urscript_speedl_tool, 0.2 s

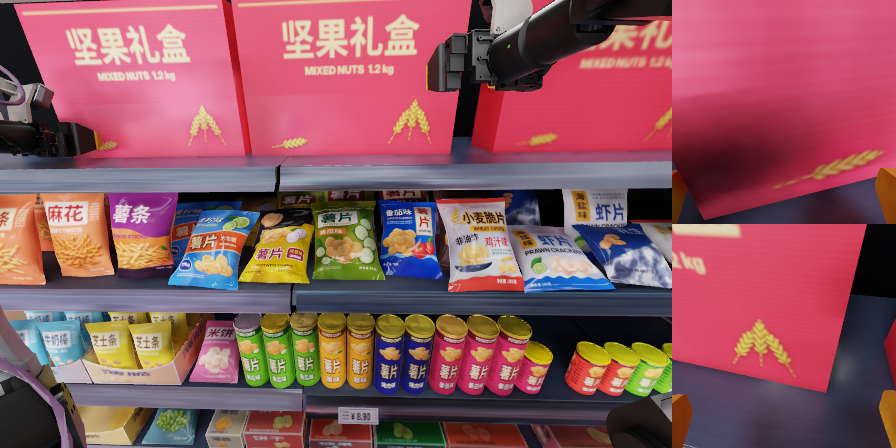R 202 -22 499, -20 24 95, 98 1 21, 93. L -547 72 626, 29 19 94, 96 -4 -29, 93. Camera 111, -1 40 92, 100 2 0

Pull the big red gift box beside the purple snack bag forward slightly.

speedl(in_tool([0.000, 0.000, 0.000, 0.00, 0.00, 0.00]), a=5) # right
rq_move(0) # right
speedl(in_tool([0.000, -0.001, 0.000, 0.00, 0.00, 0.00]), a=5) # left
rq_move(0) # left
